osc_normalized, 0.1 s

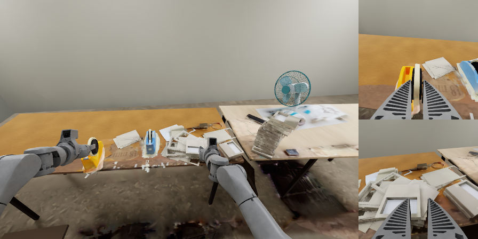R 677 -135 100, 82 -3 -57, -6 -100 -4, 43. L 607 504 178, 77 14 -63, 18 -98 0, 26. Base. Camera 63 27 758, 81 0 -59, 1 -100 1

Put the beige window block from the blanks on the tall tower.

[0.027, -0.008, -0.027, 0.000, 0.000, 0.000, 0.29, 0.094, 0.098, -0.003, 0.000, 0.000, 0.000, 1.00, 0.000, 0.000, 0.000]
